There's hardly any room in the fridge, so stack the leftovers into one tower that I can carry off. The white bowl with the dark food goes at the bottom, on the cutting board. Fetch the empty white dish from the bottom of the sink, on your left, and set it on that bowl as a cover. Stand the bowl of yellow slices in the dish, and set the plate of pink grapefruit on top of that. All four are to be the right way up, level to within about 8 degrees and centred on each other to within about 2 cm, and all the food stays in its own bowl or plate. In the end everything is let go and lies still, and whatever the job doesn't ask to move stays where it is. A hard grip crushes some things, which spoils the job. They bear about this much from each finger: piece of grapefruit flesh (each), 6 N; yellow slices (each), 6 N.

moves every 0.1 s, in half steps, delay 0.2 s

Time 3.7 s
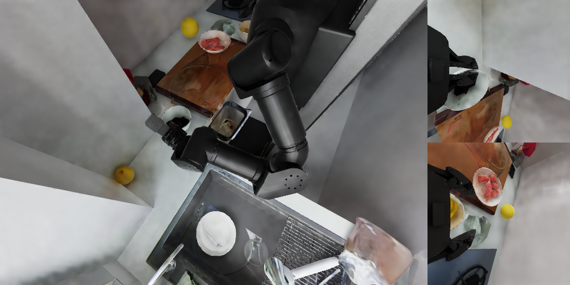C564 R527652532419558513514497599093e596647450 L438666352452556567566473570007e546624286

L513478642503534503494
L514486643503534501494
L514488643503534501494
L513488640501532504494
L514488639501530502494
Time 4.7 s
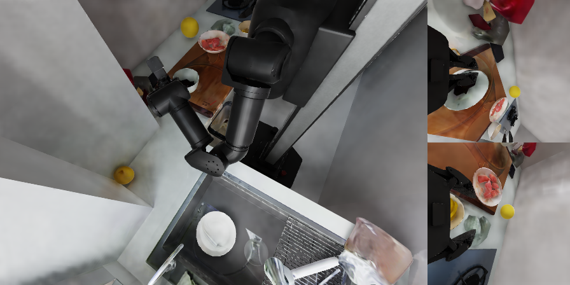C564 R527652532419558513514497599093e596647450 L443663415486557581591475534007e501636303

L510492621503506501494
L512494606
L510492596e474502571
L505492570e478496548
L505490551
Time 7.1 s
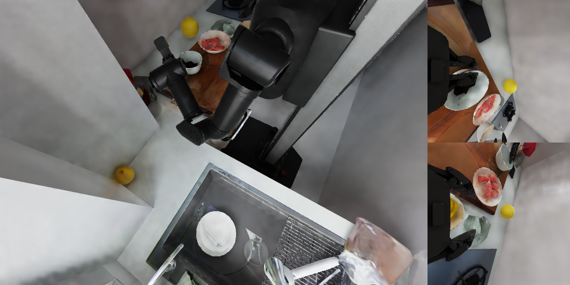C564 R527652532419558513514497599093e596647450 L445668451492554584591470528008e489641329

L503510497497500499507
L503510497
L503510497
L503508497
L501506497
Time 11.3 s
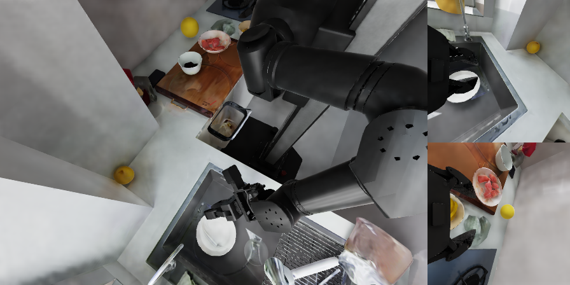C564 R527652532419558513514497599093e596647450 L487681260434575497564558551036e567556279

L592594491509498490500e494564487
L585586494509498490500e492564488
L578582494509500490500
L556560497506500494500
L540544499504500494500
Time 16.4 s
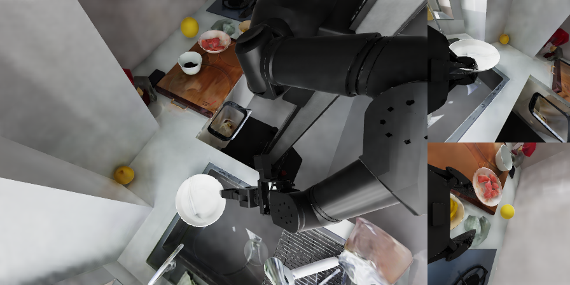C564 R527652532419558513514497599093e596647450 L499670279435572524576563519005e562545280

L447478628504554499496
L447478628504554499496
L448478630504556499496
L449478634504556499496
L449474640504554501496
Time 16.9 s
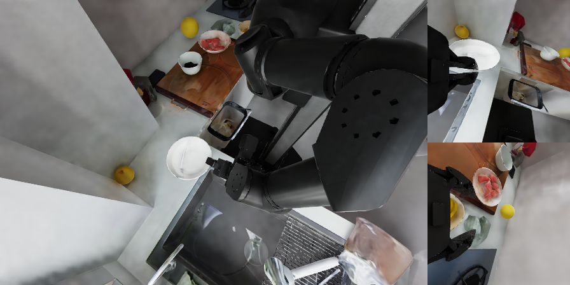C564 R527652532419558513514497599093e596647450 L487667310456573552579559483005e548542274

L453472644504552501496
L460470647504548501496
L463468650505546502496
L468464653505542502496e412564480
L472462652506538504496e404574487
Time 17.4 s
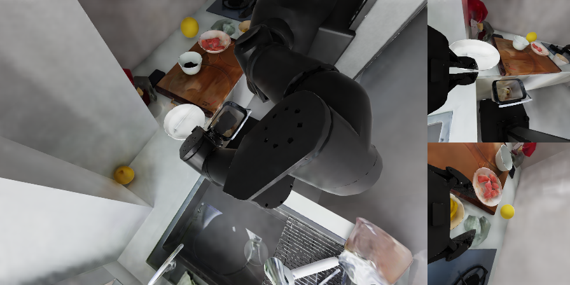C564 R527652532419558513514497599093e596647450 L477663343485574566566557451004e528549268

L477458654506534506496
L484460654504532505496
L488458654504530505496
L491456656505528507496
L494456653505526507496
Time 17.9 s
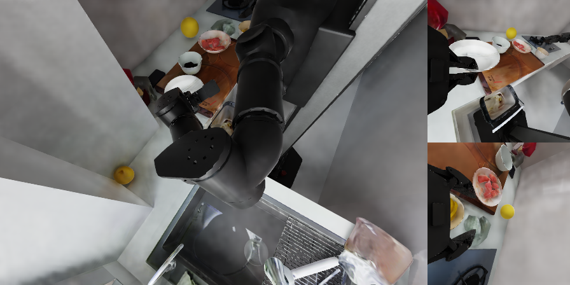C564 R527652532419558513514497599093e596647450 L472657375502574567550557435004e505565266

L496458652504524505496
L495470644504520505496
L497480637504514505496
L503494619503508501496
L506500608504506501496
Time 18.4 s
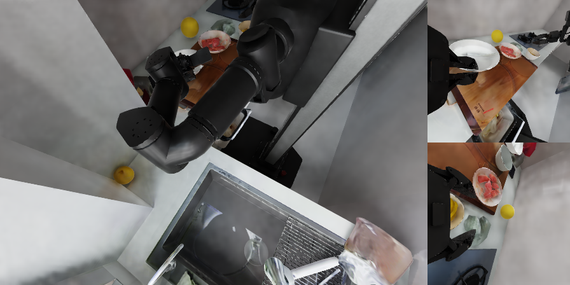C564 R527652532419558513514497599093e596647450 L469651413513575565534558426004e471583286

L505502581
L503500558e470504555
L502498531e485496529
L500494513
L500492506
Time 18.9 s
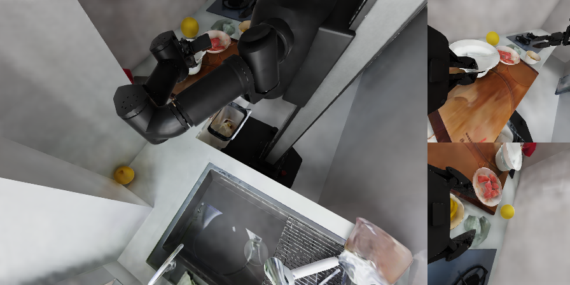C564 R527652532419558513514497599093e596647450 L470653433515574565532559426004e458589305

L500492506
L500492506
L500490506
L499492504
L501494504
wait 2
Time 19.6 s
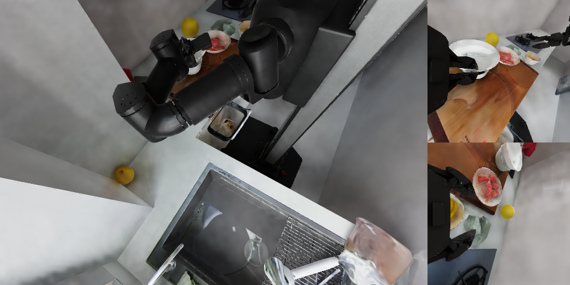C564 R527652532419558513514497599093e596647450 L470652434515574566531560426004e458589306

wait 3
L497512497501500497496
L495524493
L494532489
L497532492
L501520496500500500526
L503510497499500498526
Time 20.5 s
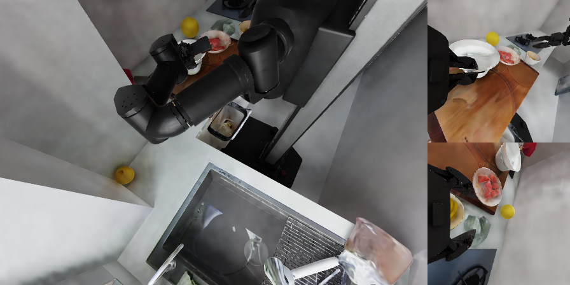C564 R527652532419558513514497599093e596647450 L469655434515573567532560427004e458590305

L503506497499500498521
L502506495499500498508
L502508495
L500508494
L501506496
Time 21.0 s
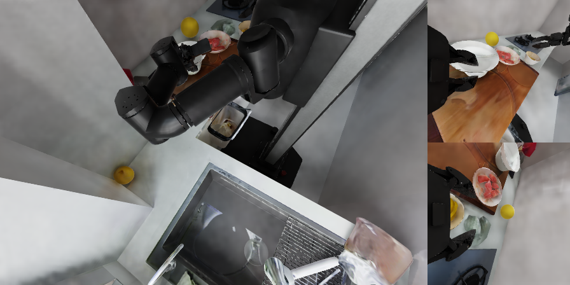C564 R527652532419558513514497599093e596647450 L469656434516572568532561428028e458590305

L501506496
L501504497
hold
hold
hold
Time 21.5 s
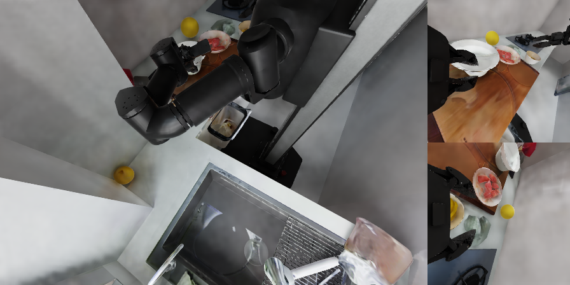C564 R527652532419558513514497599093e597647451 L469657434516572567532561427029e459590304

R513504506496500501493 L500488489
R524508513492500503493 L501474478
R547514526488500502478e546484528 L499458456501500504500
R560516532484498503481e560476538 L495450438504500505500
R578526541480500503469 L487464414505498509500
R578526541479500505478 L478480400508496512500
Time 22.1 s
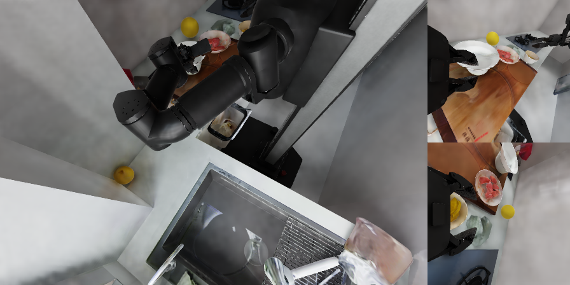C564 R533653535418556508512504599079e601645454 L470652427516572567532561427029e463587298

R575522539480500505470e552466541 L475492392508496512500
R571520539480500505480e559460543 L476498388506496511500
R559520530485500501480 L476498396506494511500
R543516521489500500488 L477498404506494511500
R520506510494500500493 L483498427505496507500
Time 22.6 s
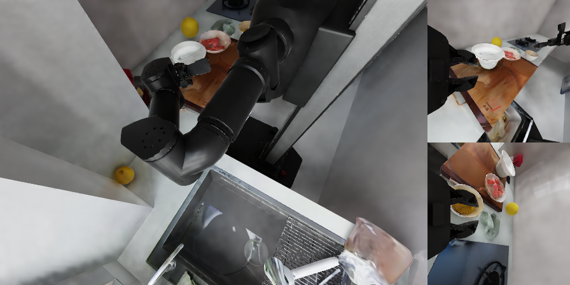C564 R549658544415553498510520597041e612638463 L465647404509569572526568431029e480578277

R508502504e535480505 L485500446
Re532482500 L493500475
R508506497 L495500491
hold
hold
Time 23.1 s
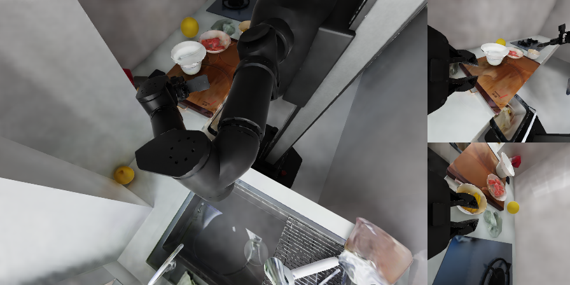C564 R554660546415552495510525596031e618634466 L462647388503567574525571434029e495571269

hold
hold
hold
hold
R490512497
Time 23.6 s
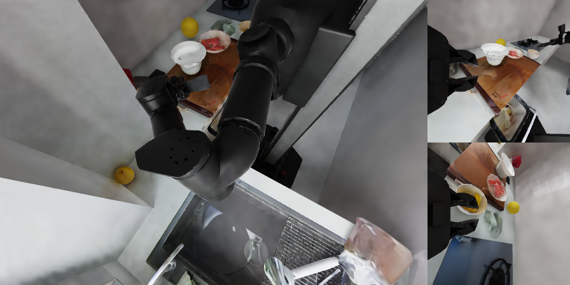C564 R554660546415553495510525596030e618634466 L462647388503567574525571434029e495571269

R483526495
R476536491
R473540490e507500491
R473538490501500502493e510498492
R482538489499498498493
R482532491500498500492
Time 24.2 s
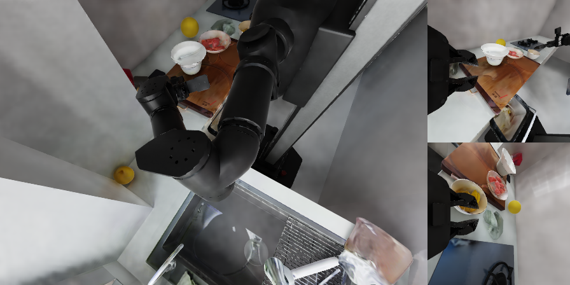C564 R549667545415552496511525596030e617635465 L462647388503567574525571434029e495571269

R480530492500500500495
R488518496498500501476
R495504498500500500478
R500498500500500500486
R498498501501500502492
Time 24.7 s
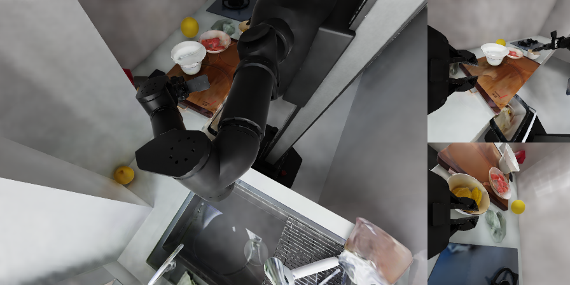C564 R545673544415553495510525596014e617636464 L462647388503567574524571434029e495571269

R498498501501500502492
R497498499501500502492
hold
hold
hold
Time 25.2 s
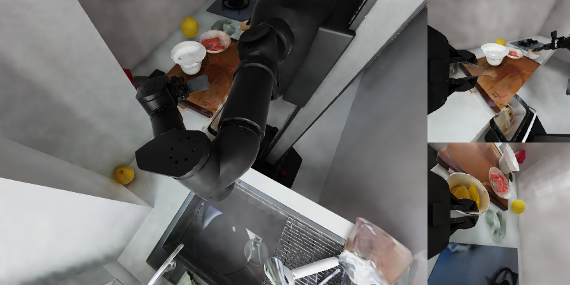C564 R546673544415553495510525596008e617636464 L462647388503567574524571434029e495571269

hold
R499486498
R499472498
R499446496
R496428495
R491410493
R487404488502496499492
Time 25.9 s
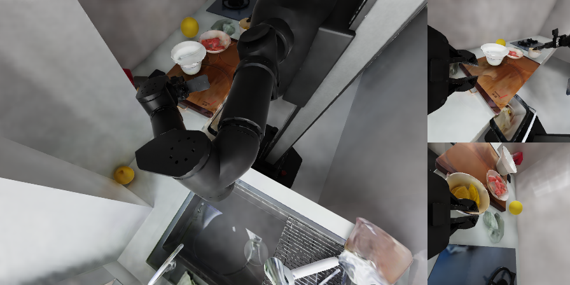C564 R545667543415552495511526596008e618635464 L462647388503567574524571434029e495571269

R469406471504490499492e520474527
R453414455504486499492e516474528
R433442434501478497492
R416462423502474499492
R407470416502474499492
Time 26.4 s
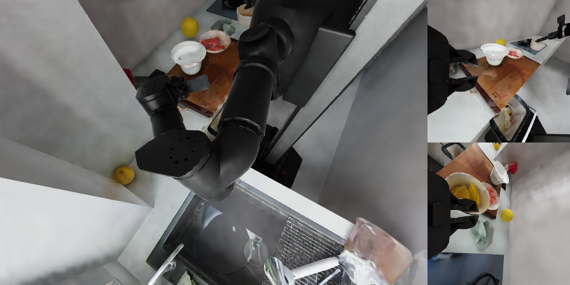C564 R537646535416553490504526597008e620631469 L462647388503567574524571434029e495571269

R407472416502472499492
R407472414502472499492
R407474416502472499492
R407472414504472499492
R407474416504472499492
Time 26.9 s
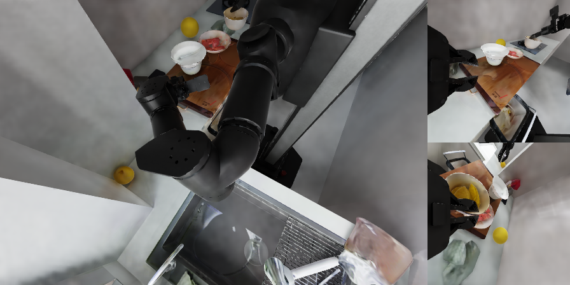C564 R517640516420554473485526596008e615630476 L462647388503567574524571434029e495571269

R407476416502474499492
R408478420500476500492
R409482421502480499492
R411488427502482499492
R412492431500486500492
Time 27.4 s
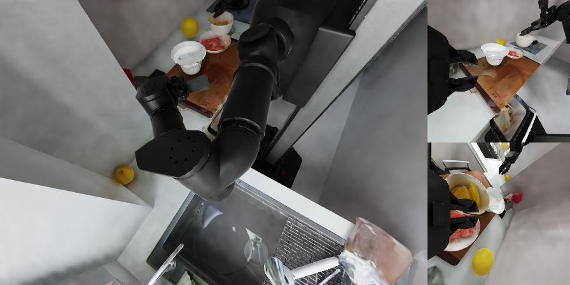C564 R491634493429555456463525590008e598629486 L462647388503567574524571434029e495571269

R414496435500490500492
R416498436501492502492
R418500440501494502492
R421506443
R421506445
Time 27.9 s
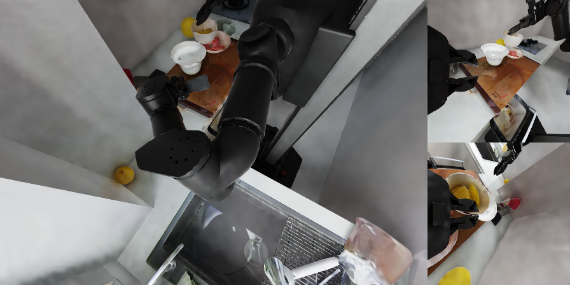C564 R472633478434555450455524586008e579629488 L462647388503567574524571434029e495571269

R429506448
R436506455
R453504468
R466502476
R482500489
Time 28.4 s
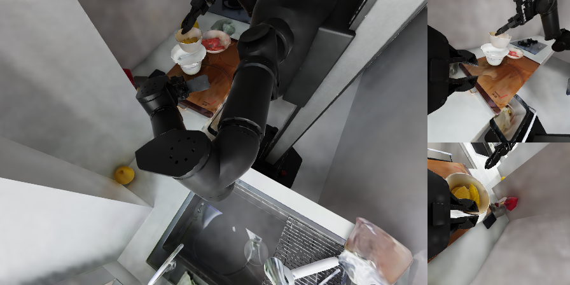C564 R452636465434555449454524586008e562630483 L462647388503567574524571434029e495571269

R494498496
Re501494508
hold
R499498504
R499498503
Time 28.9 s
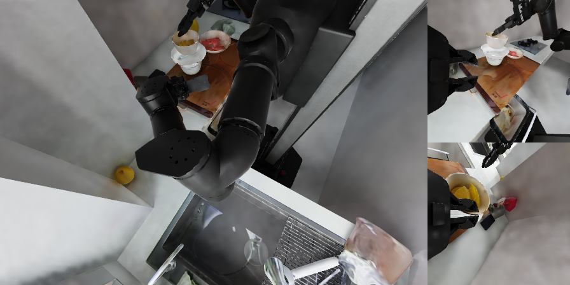C564 R449636462434555449454524585008e559629481 L462647388503567574524571434029e495571269

hold
hold
hold
hold
hold
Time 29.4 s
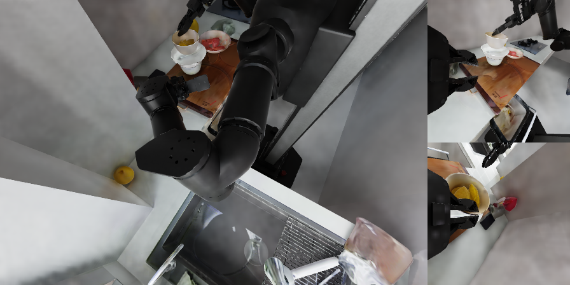C564 R449636462434555449454524585008e559629482 L462647388503567574524571434029e495571269

R501512502
R501526502499500498492
R504546501
R504556501498500494492
R506556498498500494492
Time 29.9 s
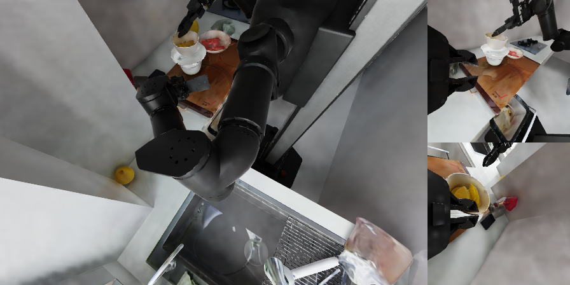C564 R449639462434555449454524585008e560630481 L462647388503567574524571434029e495571269

R504548499
R504536499
R504528499
R502514499499500498514
R502508499499500498512
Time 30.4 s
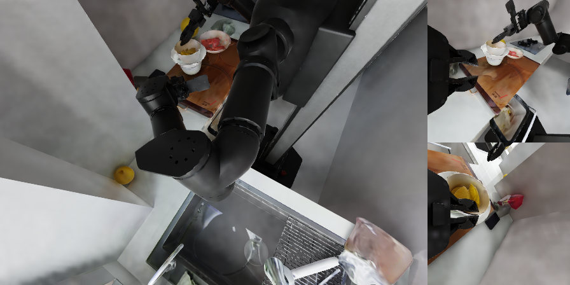C564 R449649462435556448454526585008e563633479 L462647388503567574524571434029e495571269

R502506499499500498510
R502508499
R502508499
R502506499
R502506499
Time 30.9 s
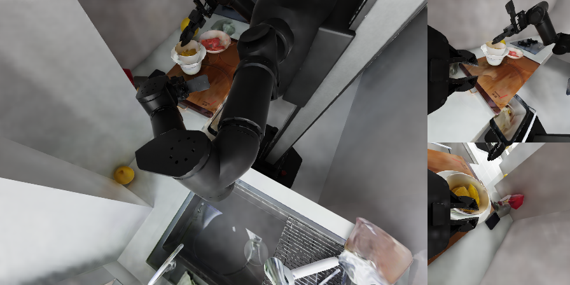C564 R449650462435556448454526585019e564633479 L462647388503567574524571434029e495571269

R502504499
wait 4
R505484507
R507468514
R517442532508496504500
R530428543513492506500
R549454551527482512500
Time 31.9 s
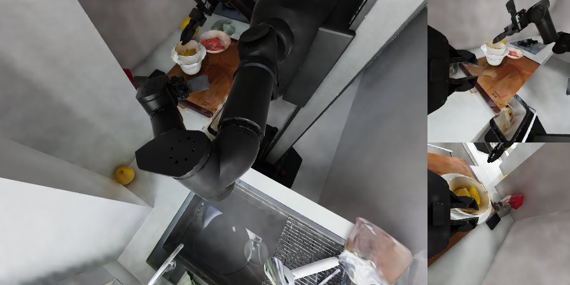C564 R451647464437557448454526585019e565631481 L462647388503567574524571434029e495571269

R564486550539474516500
R577512550543470513505
R578514547543468513505
R577512550543470515506
R577512550543470515500
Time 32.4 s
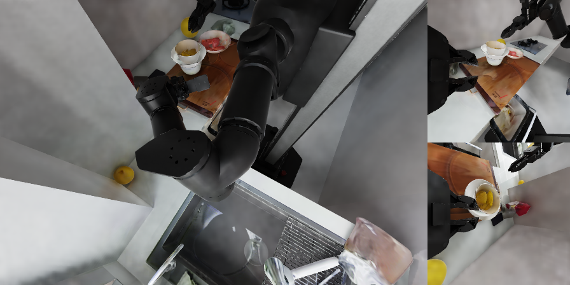C564 R465640476440564452435496576021e580622494 L462647388503567574524571434029e495571269

R578512549543470513500
R579512551543472513500
R579510551543470513500
R577512551543470513500e579468489
R576512554543472513506e571478479
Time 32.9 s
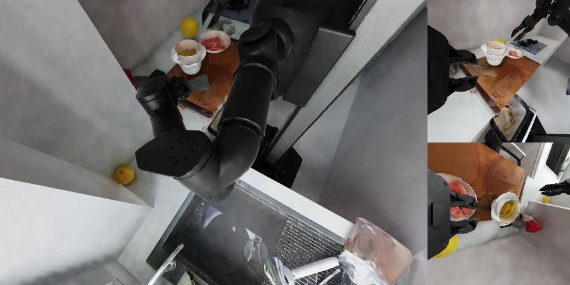C564 R484642488442572462420461546026e604613497 L462647388503567574524571434029e495571269

R578512553541472513506
R578510553541472513507
R577510556541474513500
R582530552536476513500
R586550553532478512500
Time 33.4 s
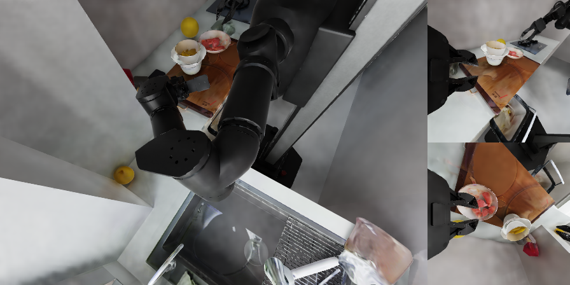C564 R503644500441577475420440502032e620608492 L462647388503567574524571434029e495571269

R578570541520488508500
R564574531508496504500
R543560515
R529544511
R512520504
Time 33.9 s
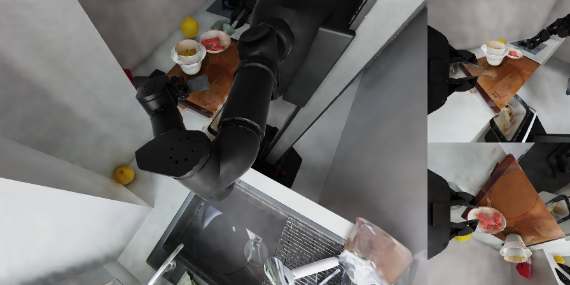C564 R522659509439577482426436478033e627614483 L462647388503567574524571434029e495571269

R503506503
R500498500
R500498500
R497498499
R497498499
R489510498
R479522495
R471532491
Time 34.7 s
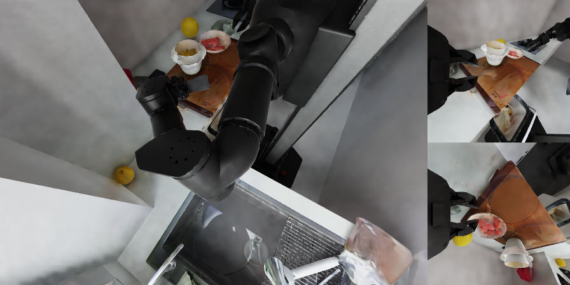C564 R524663510439577482426436479033e628616481 L462647388503567574524571434029e495571269

R465538491
R468536492500500500495
R471532491500500500495
R474528492500500500492
R477526493498502501495
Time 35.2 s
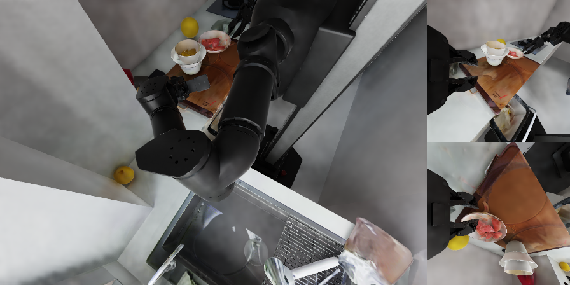C564 R517671508439577482426436478032e623620481 L462647388503567574524571434029e495571269

R486514496498502501471
R495504498500500500473
R498500501500500500482
R498496501501500502494
R498496501501500502494
